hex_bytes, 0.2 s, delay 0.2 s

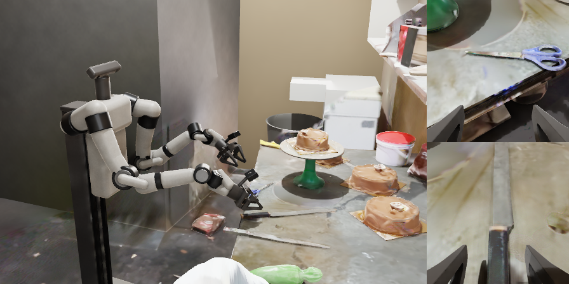R 168 817 1555, 82 55 16, 19 0 -98, 49. L 118 789 1896, 67 50 -54, -63 0 -78, 58. Base. Camera 871, 0 34 94, 100 0 0

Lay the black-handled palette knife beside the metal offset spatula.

7D17F284C8067FB7F9715800800800800800800563800800800
